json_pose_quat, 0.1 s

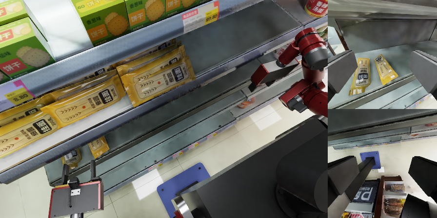R 300 -391 440, 1 8 -100, -12 -99 -9, 78. L 329 398 482, 94 -33 -10, -33 -94 -4, 78. Camera 103 194 1173, 37 -20 -91, -48 -88 0
{"right": {"position": [0.300, -0.391, 0.440], "rotation": [0.043, -0.997, 0.060, -0.005], "gripper": 0.078}, "left": {"position": [0.329, 0.398, 0.482], "rotation": [0.099, 0.730, -0.139, 0.662], "gripper": 0.078}}

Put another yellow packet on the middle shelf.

{"right": {"position": [0.303, -0.358, 0.453], "rotation": [0.069, -0.993, 0.095, -0.013]}, "left": {"position": [0.330, 0.398, 0.482], "rotation": [0.098, 0.729, -0.139, 0.663]}}
